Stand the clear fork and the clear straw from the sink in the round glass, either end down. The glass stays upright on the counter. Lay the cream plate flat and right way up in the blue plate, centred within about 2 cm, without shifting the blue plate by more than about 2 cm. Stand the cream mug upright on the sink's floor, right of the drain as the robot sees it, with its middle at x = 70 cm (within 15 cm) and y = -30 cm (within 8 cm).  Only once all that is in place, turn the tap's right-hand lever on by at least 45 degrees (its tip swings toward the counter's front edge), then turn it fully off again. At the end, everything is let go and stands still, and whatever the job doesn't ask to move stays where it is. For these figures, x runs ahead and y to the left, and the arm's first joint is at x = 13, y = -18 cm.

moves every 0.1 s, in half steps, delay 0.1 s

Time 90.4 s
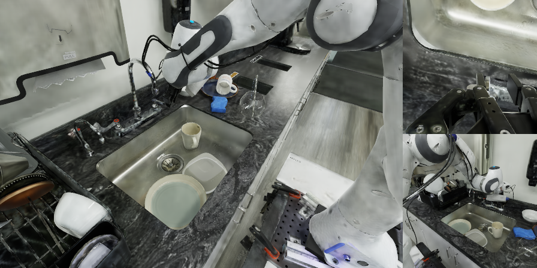C541 R475617433477594525456513411033e564506341

hold
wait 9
R505502516502490498500
R509500531504480496500
R510500543507470493500
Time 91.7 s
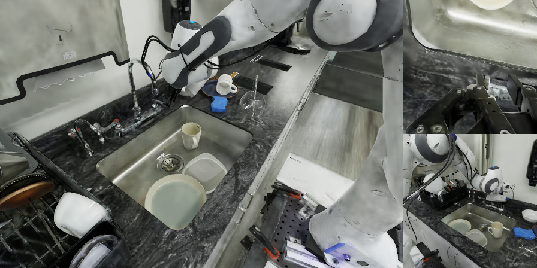C541 R475617433476594525457513411033e564506341

R509498553509464493500
R503498556509462491500
R497500556509462491500
R493500554509462491500
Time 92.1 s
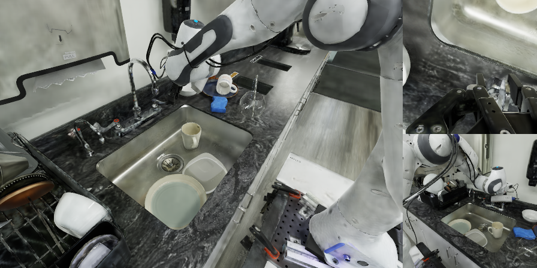C541 R478617439476594526470518406033e564507344

R491500551507462491500
R489500549507464491500
R489498549507466489500
R488498545505468488500
